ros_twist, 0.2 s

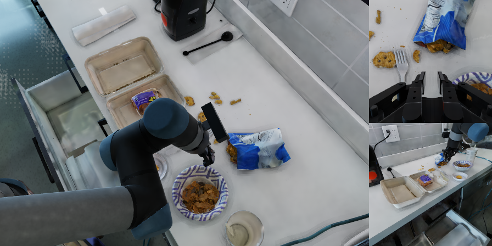R 536 -152 81, 35 -17 -92, -48 -88 -2, 21. Camera 265 -299 815, 35 30 -89, 65 -76 0

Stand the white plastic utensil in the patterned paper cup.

twist: {linear: {x: -0.051, y: 0.113, z: -0.022}, angular: {x: -0.18, y: -0.33, z: 0.13}}
gripper: {position: 0.021}
